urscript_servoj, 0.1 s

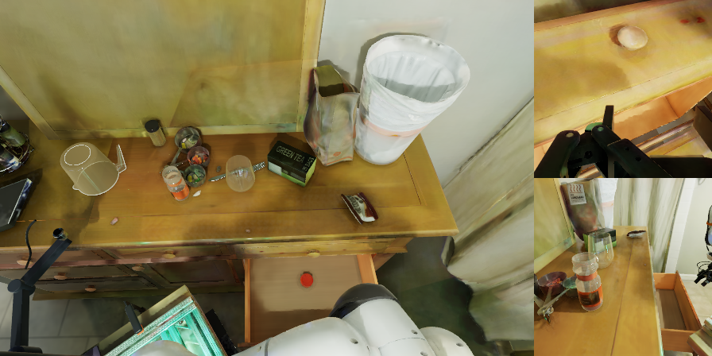R joints -12 66 -26 -113 74 108 -151, 334 -142 -260, 4 75 -66, -80 42 43, 75. Camera 167 -7 820, 30 43 -85, 81 -58 -1
servoj([-0.2092, 1.1524, -0.4589, -1.9697, 1.2938, 1.8891, -2.6295])
rq_move(37)

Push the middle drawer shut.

servoj([-0.3202, 1.3809, -0.3796, -1.7029, 1.2507, 1.8522, -2.6360])
